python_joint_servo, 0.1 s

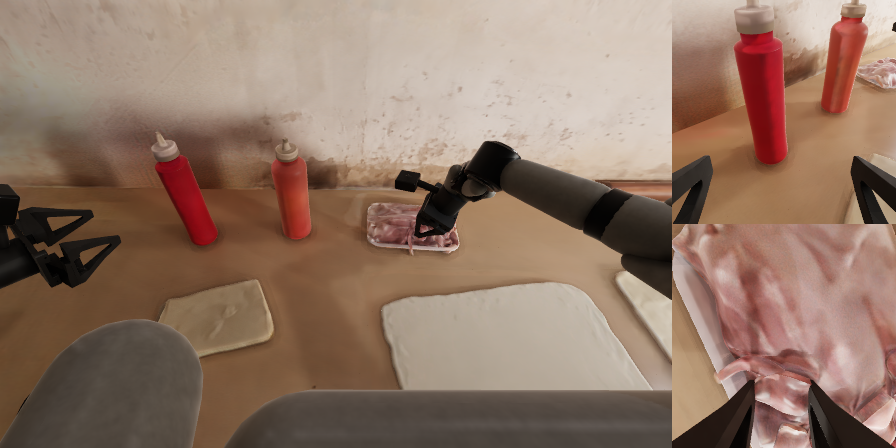R joints -39 33 -46 -87 6 50 -47, 570 -127 38, 15 31 -94, 89 -45 0, 33. L joints 29 40 57 -109 38 15 -77, 431 446 184, 77 -60 -21, -62 -79 -1, 89. Torso joints 707. Base. Camera 65 61 572, 70 0 -72, 0 -100 0
right.servo_j([-0.687, 0.581, -0.806, -1.527, 0.113, 0.868, -0.826])
right.gripper.move(0.033)
left.servo_j([0.509, 0.690, 0.988, -1.904, 0.660, 0.253, -1.339])
left.gripper.move(0.089)
torso.move(0.707)
base.move(0.000, 0.000, 0.000)

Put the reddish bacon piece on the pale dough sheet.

right.servo_j([-0.722, 0.649, -0.804, -1.659, 0.173, 0.942, -0.828])
right.gripper.move(0.028)
